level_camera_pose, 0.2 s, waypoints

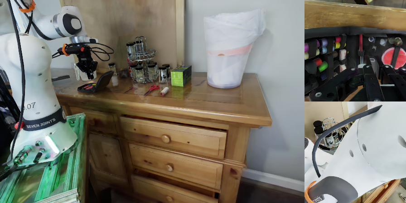R -376 251 894, 2 100 0, -94 2 33, 11. Camera 335, -4 44 90, 100 10 0
R406563473502600500406502533011

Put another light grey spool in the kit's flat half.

R404570478500600500407500536000
